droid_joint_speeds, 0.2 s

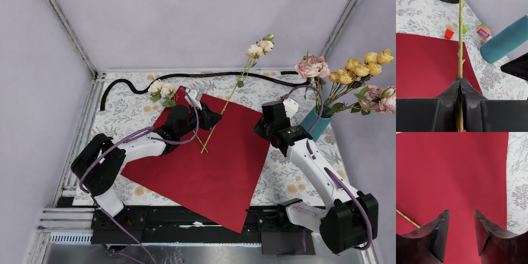R joints 18 68 53 -33 18 43, 307 -231 171, 70 -9 -71, -40 -87 -29, 31. L joints -42 99 54 37 8 -33, 352 -65 195, 64 -76 -14, -59 -60 55, 3. Camera -152 -15 950, 49 3 -87, 2 -100 -3

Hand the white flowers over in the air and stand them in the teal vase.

[-0.23, -0.23, -0.02, 0.60, -1.18, -0.18, 0.62, 0.13, -0.51, -0.77, 0.97, 0.49, 0.12, 1.00]
